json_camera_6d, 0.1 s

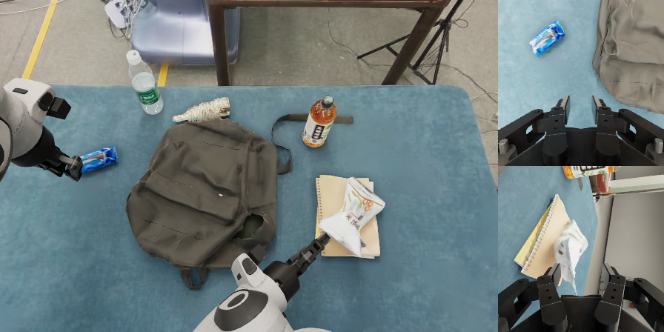R 151 174 725, 71 -44 55, 26 -57 -78, 55. L -361 10 649, 0 38 92, 97 23 -10, 30. Camera 876, 0 -39 -92
{"right": {"position": [0.151, 0.174, 0.725], "rotation": [-0.657, -0.696, 0.291, 0.259, -0.570, -0.780], "gripper": 0.055}, "left": {"position": [-0.361, 0.010, 0.649], "rotation": [0.254, -0.893, 0.373, 0.967, 0.235, -0.097], "gripper": 0.030}}

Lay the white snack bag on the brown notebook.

{"done": true}
